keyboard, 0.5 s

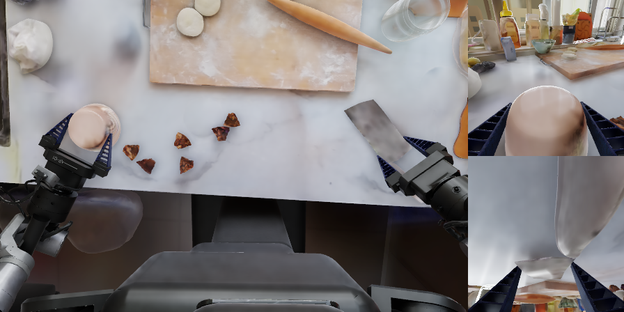R 345 833 -102, -31 86 40, -79 0 -62, 72. L -356 803 -49, 46 5 89, 89 0 -46, 98. Camera 849, -3 99 -14, 100 3 0

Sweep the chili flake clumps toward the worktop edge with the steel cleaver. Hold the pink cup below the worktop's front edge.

R> a10 r20 q4 x40 L> d1 r40 s38 k9 q1 l13 x41
